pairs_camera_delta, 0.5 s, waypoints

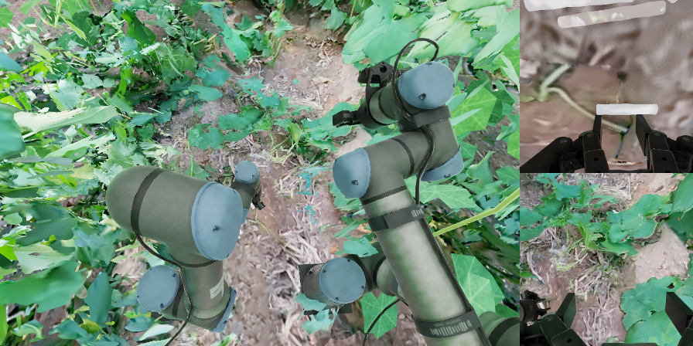R 260 -137 737, -5 2 100, 100 -4 5, 88. L -24 117 1108, 5 40 92, -58 -74 35, 37. Camera 1038, 1 -49 -87

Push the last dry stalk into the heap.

L: position x=-21 y=+10 z=-6 rotation rx=+0.4 ry=-1.8 rz=-3.0 grip=+1
